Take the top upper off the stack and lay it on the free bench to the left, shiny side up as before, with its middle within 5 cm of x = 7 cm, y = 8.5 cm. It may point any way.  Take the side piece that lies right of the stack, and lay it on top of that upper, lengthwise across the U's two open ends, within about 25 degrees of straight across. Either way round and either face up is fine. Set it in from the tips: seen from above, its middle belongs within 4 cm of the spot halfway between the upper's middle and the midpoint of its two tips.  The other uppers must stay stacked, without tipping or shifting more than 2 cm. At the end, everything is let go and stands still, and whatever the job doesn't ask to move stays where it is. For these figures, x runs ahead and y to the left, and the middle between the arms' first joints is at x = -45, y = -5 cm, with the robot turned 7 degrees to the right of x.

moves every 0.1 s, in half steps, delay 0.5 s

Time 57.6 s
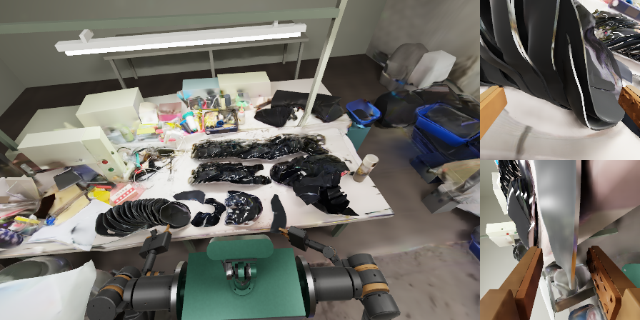C550 R551802368422533553525594478026e631771258 L388781367495535594593467517072e407767224

R500500500500500500495
R500500500500500500495
R500500500500500500495
hold
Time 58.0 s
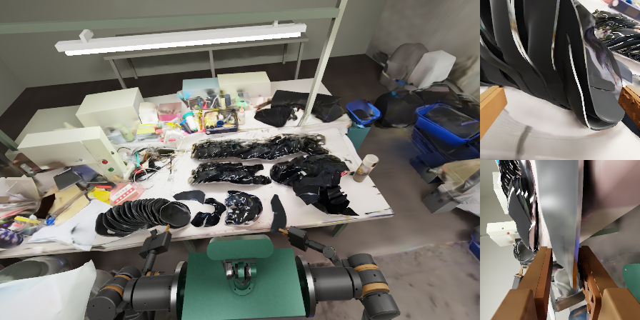C550 R551802368422533553525594478014e631771258 L388781367495535594593467517072e407767224

hold
hold
R500488500500500500505
R500476500
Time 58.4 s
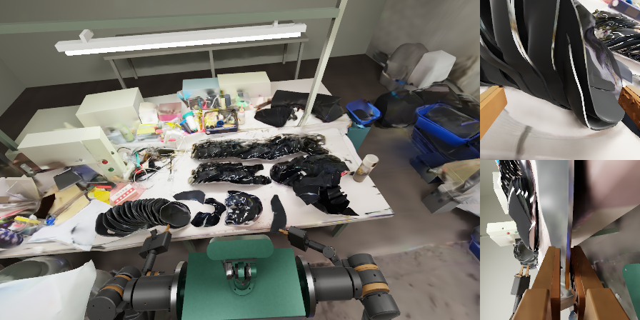C550 R551802368422533553525594478005e631771258 L388781367495535594593467517072e407767224

R500478500
R500478500
R500474500
R500472500
R500474500
R500472500
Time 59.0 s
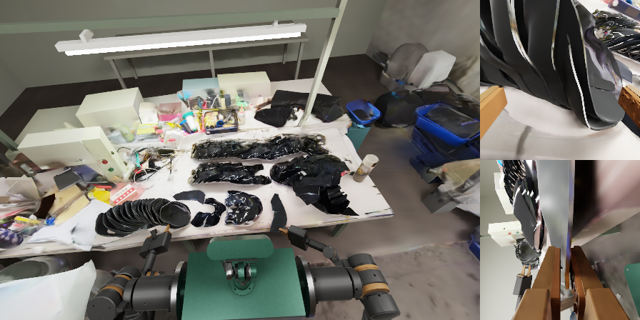C550 R551798368422533553525594478005e631771258 L388781367495535594593467517072e407767224

R500472500
R500480500
R500480500
R500474500
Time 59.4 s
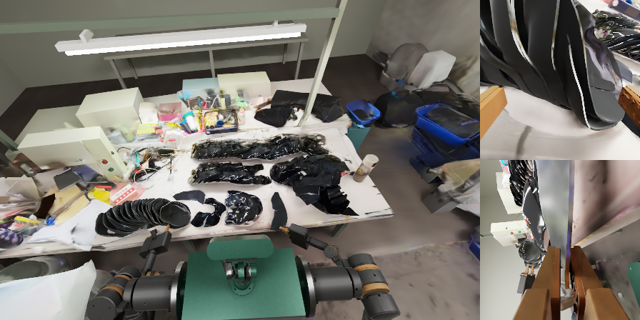C550 R551794368422533553525594478005e631771258 L388781367495535594593467517072e407767224

R501472502
R501472502
R500472500
R500472500
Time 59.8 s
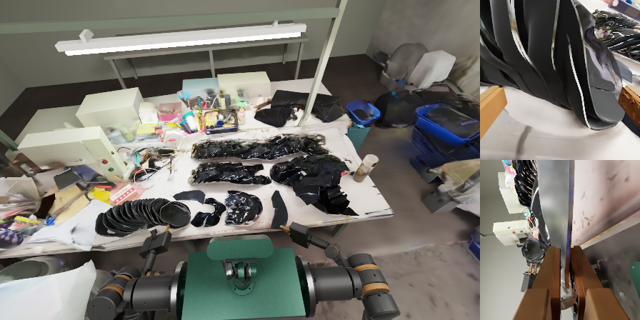C550 R551788368422533553525594478005e631771258 L388781367495535594593467517072e407767224

R500478500
R500490500
hold
hold
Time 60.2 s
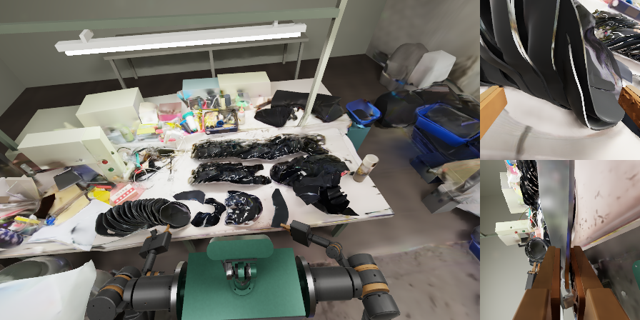C550 R551782368421533553525594478005e631771258 L388781367495535594593467517072e407767224

hold
R490498501e493504504
R467498498499498496500e475512509
R443490496498500494500e454520514
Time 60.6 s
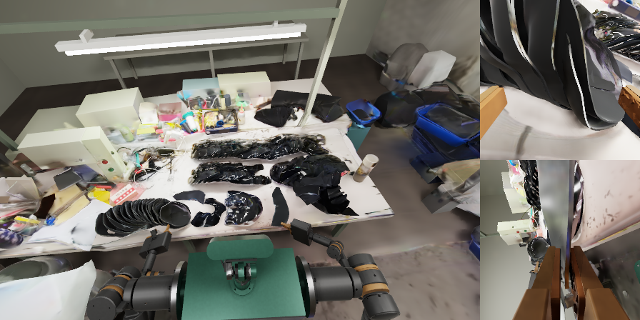C550 R551779368421533553525594478005e631772259 L388781367495535594593467517072e407767224

R432478499501502496500e440524514
R432470501501504498500e434522515
R447468504501506498500e444516515
R466474505e464510512
R486488502e487504506
hold
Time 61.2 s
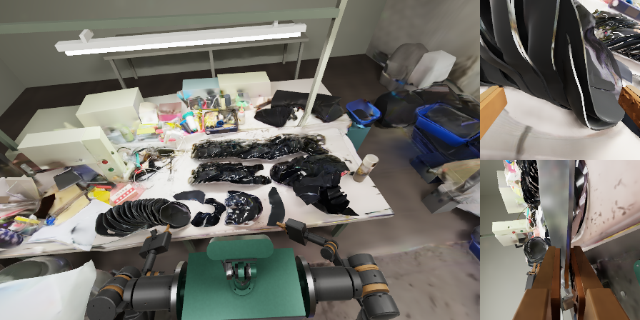C550 R543778368423536553528593477005e625774261 L388781367495535594593467517072e407767224

hold
hold
hold
R492504502e492502502
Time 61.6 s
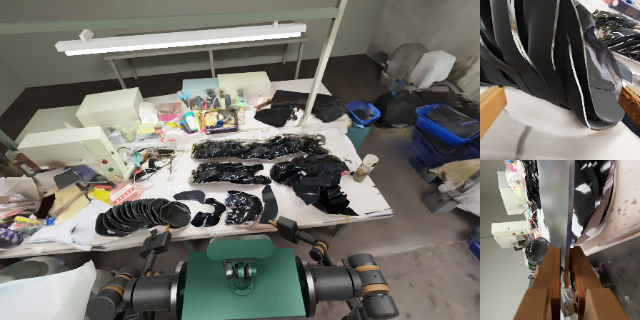C550 R534773369425537555529593477005e615778264 L388781367495535594593467517072e407767224

R466514503495500497500e479506516
R433522505488500495500e464512534
R406522506488500495500e447514551
R388516507492502492500e437512558
R379508505494502487500e429508566
R375488504501504487500e424502572
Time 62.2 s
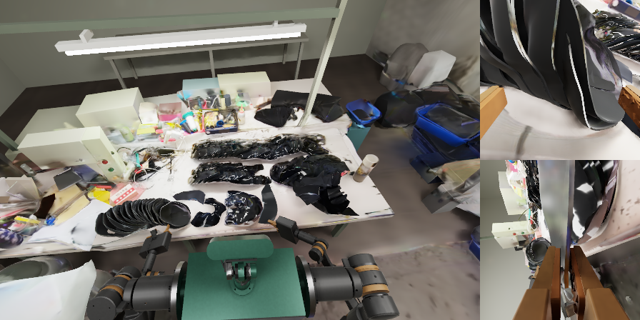C550 R533772369425537555529593477005e614778264 L388781367495535594593467517072e407767224

R383472504508508490500e427496567
R395462501511508493500e431492560
R411454499513506494500e439488551
R433460497512506497500e454488539
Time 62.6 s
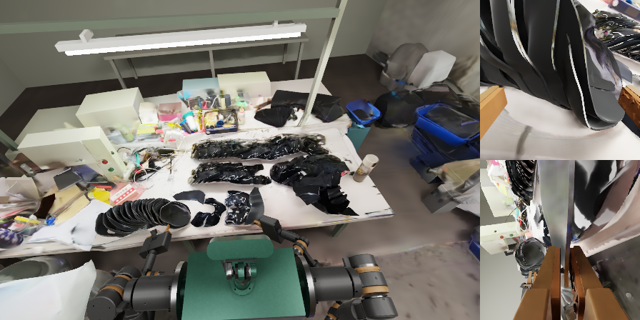C550 R511777371429547553535588468005e602780276 L388781367495535594593467517072e407767224

R460474498508504500500e475492523
R485490500e492498508
hold
hold
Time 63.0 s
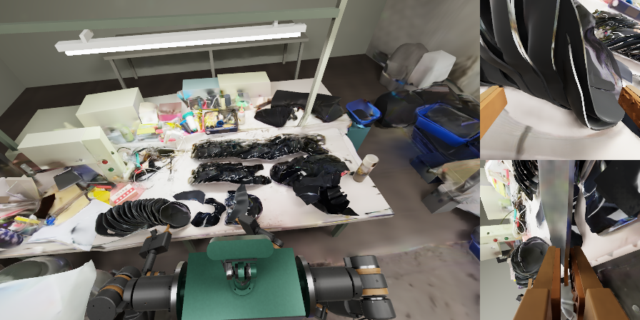C550 R490773371436549559539587470005e588780289 L388781367495535594593467517072e407767224

hold
hold
R489504499e495498505
R461514494496498499500e481494515
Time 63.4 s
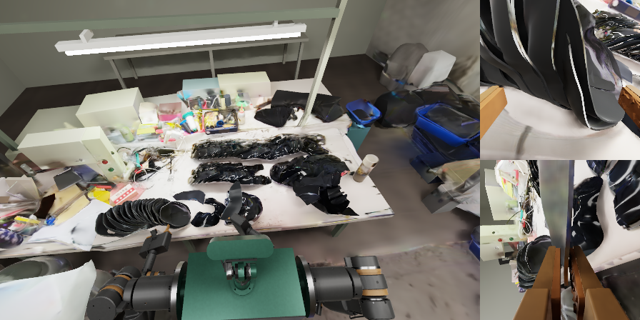C550 R480767371438546563539588474005e581778294 L388781367495535594593467517072e407767224

R428524486493496498500e463486531
R403532484493496496500e447478543
R388542484494498493500e435470550
R386540485496500493500e429462552
R394544491499502488500e425454551
R409534501503506489500e425448547
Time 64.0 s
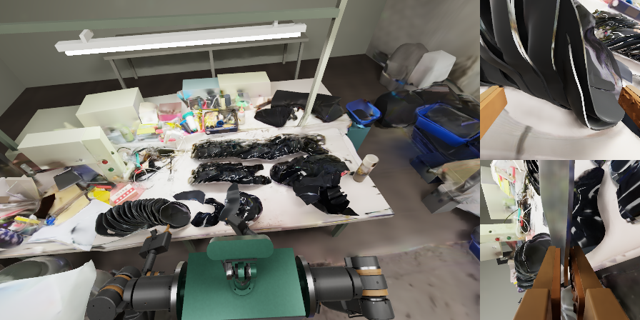C550 R475770370438548562540587472005e578777297 L388781367495535594593467517072e407767224

R425526514508508490500e432448541
R442516524510510491500e438448533
R460506527511510493500e450456523
R472498526509508496500e463466516
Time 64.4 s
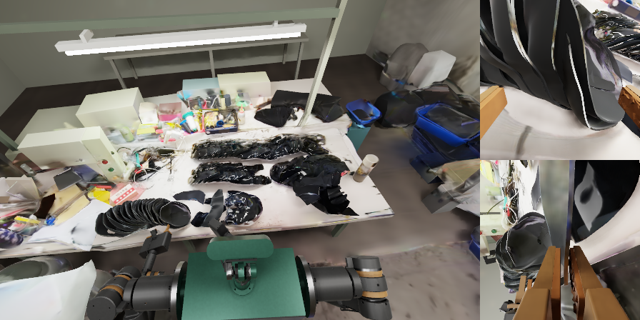C550 R451779367440554559544584467005e565770307 L388781367495535594593467517072e407767224

R486498518506504498500e479480508
R495498505e495494503
hold
hold
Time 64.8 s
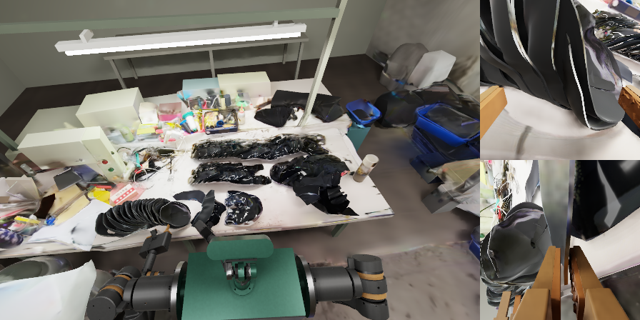C550 R436785370449555566547582468005e551760315 L388781367495535594593467517072e407767224

hold
hold
R501516502e499502496
R499544502e500504492
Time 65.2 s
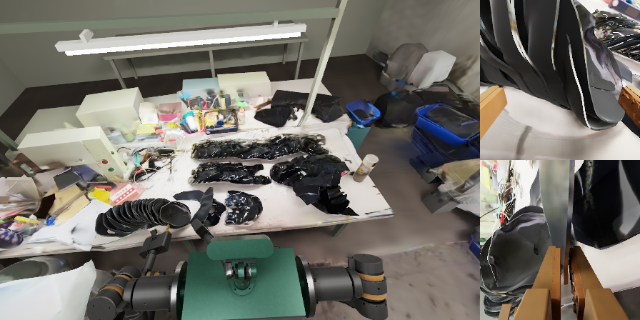C550 R433785373451554569548582470005e546756317 L388781367495535594593467517072e407767224

R501550502e500504492
R502524501e501502496
R502506499
R499500498
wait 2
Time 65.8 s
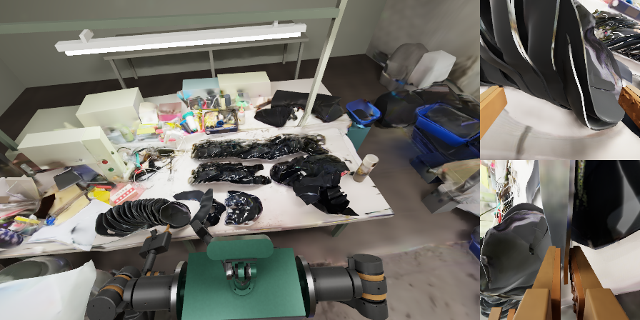C550 R432789373451553569547583470005e546756316 L388781367495535594593467517072e407767224

hold
R500504500
R500508500
R500508500
R500506500
R500508500
R500508500
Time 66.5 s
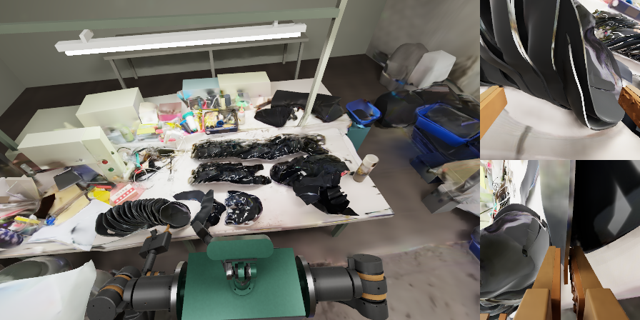C550 R433792373451554569548583470005e547757316 L388781367495535594593467517072e407767224

R500504500500500500532
R500500500500500500532
R500500500500500500523
R500500500500500500512
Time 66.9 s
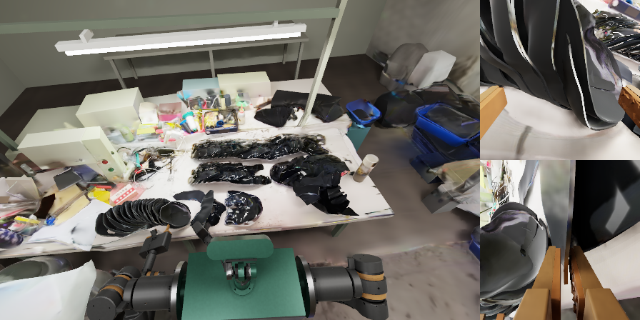C550 R433793373451553569547583470005e546757315 L388781367495535594593467517072e407767224

hold
hold
hold
hold
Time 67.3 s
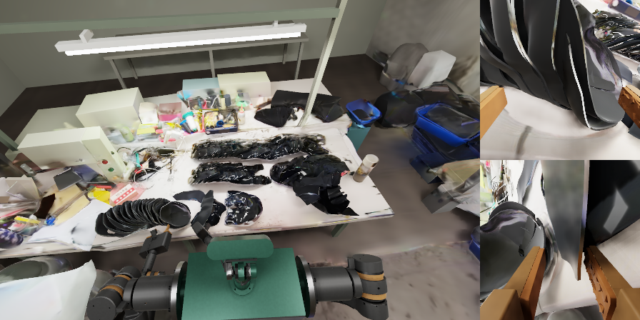C550 R433794373451553569547583470030e546757315 L388781367495535594593467517072e407767224

R506494492
R512488482
R513486480
R509490487
R509492487
R512488482
R513486480
